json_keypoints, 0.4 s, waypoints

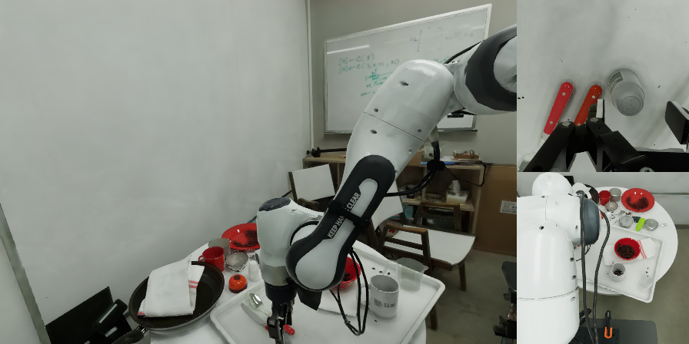R 639 127 96, -1 0 -100, -17 99 0, 58. Camera 385 552 639, 55 -79 -26, -83 -55 -7
{"arm": {"points": [640.8, 126.7, 215.6, 645.8, 88.4, 95.5, 632.5, 165.1, 95.7]}}

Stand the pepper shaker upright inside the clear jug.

{"arm": {"points": [640.7, 124.1, 189.6, 645.6, 86.1, 69.4, 632.2, 163.0, 69.9]}}
